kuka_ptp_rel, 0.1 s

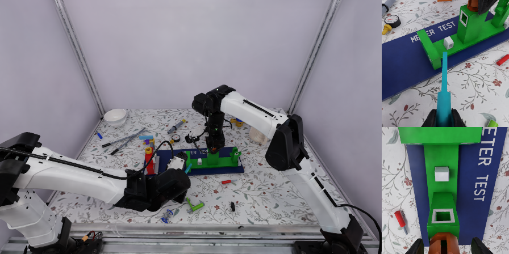R joints 44 143 145 -90 0 -51, 348 -66 114, 3 2 -100, 100 7 3, 48. L joints -75 94 49 -7 -38 -37, 199 56 104, 73 -32 -61, -41 -91 -2, 13. Camera -173 6 660, 77 2 -64, 1 -100 -2

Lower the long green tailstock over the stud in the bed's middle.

R: PTP_REL {A1 -0.32, A2 -0.14, A3 1.40, A4 -0.19, A5 -0.49, A6 0.11}
R: GRIP(48.9)
L: PTP_REL {A1 -0.86, A2 4.70, A3 4.63, A4 -2.92, A5 -2.72, A6 -4.65}
L: GRIP(0.0)
